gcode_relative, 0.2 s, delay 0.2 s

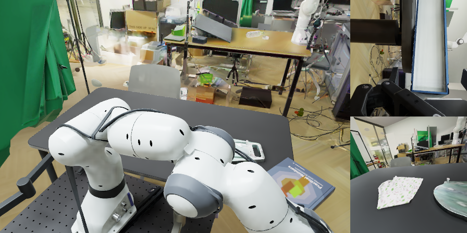R 237 -616 23, 98 18 -11, 11 1 99, 87. Camera -403 -414 778, 77 32 -55, 39 -92 0

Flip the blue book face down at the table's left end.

G91 G1 X0.0 Y0.0 Z0.0 A0.0 B0.0 C0.0 S86.5
